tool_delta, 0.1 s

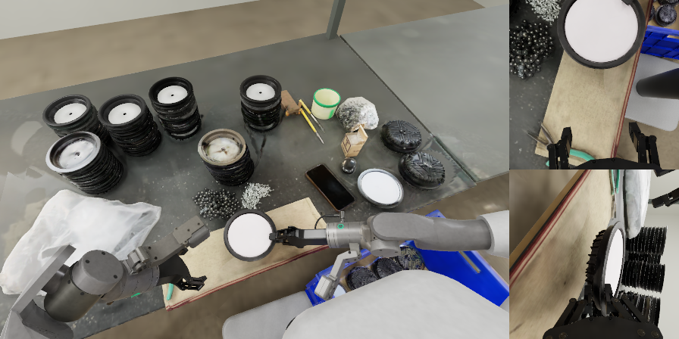R 52 641 202, -90 43 11, -42 -90 6, 14. L -142 594 124, 35 89 29, 64 0 -77, 72. Camera 714, 0 84 54, 100 0 0

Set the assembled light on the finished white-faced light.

R469486458500496501486 L500500500500500500500
